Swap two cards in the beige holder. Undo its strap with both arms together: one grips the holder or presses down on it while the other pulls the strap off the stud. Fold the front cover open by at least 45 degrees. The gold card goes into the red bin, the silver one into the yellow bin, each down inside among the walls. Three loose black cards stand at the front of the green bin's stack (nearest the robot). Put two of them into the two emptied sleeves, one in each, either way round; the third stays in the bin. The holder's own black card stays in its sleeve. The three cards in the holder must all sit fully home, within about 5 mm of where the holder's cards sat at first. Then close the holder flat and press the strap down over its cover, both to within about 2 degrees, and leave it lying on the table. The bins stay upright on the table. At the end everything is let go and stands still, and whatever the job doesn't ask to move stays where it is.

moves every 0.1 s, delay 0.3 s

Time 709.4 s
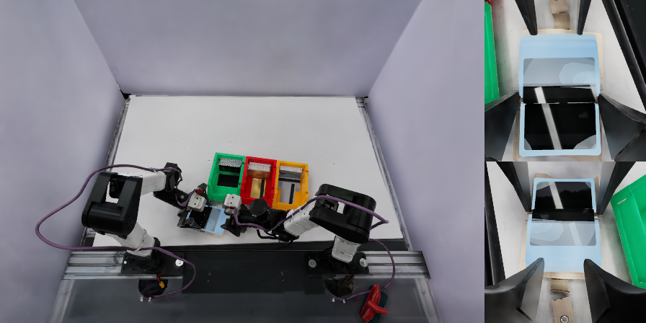C559 R483730327411539523525500597044 L468734330581553477472500404090

L500501500
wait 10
L500500500500500500495
L500500500500500500495
L500500500501500500493
hold
hold
hold
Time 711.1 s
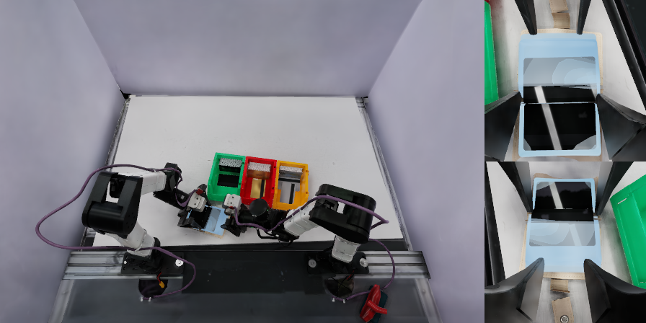C559 R483730327411539523525500597044 L468734330581553477472500404085

L500500500500500501506
hold
hold
hold
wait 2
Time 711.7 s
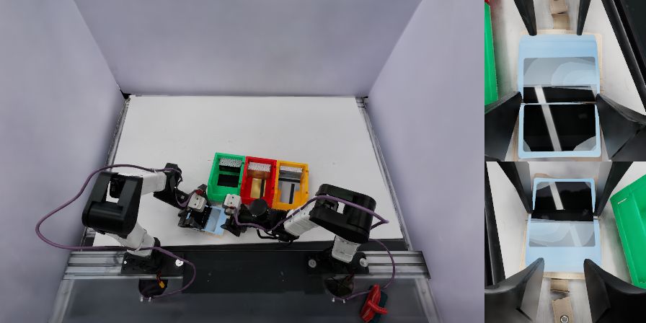C559 R483730327411539523525500597044 L468734330581553477472500404085

hold
hold
hold
R498501500
R496503501
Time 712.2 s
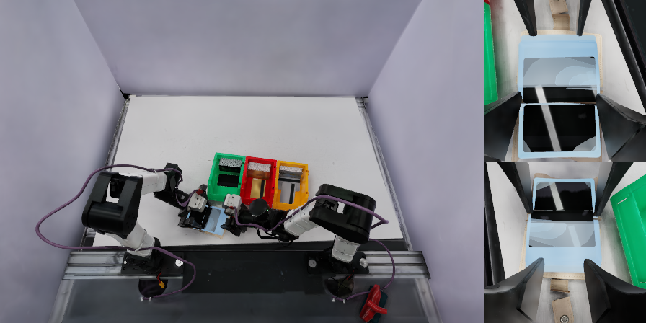C559 R483730327411539523525500597044 L468734330581553477473499404085

R494503501500501500500
R492502502
R489497502
R488498502501502502500
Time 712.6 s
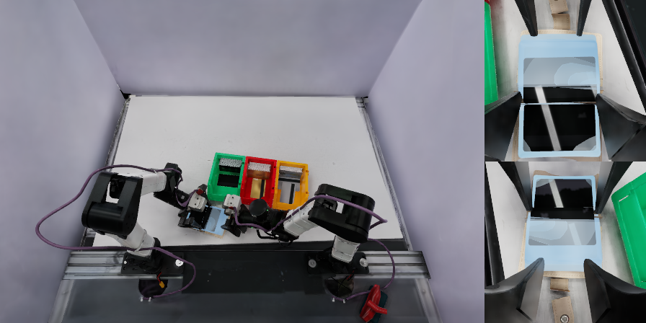C559 R484733327412542523525500597044 L468734330581553477473499404085

R488499502
R490500501
R492501500
R493502500
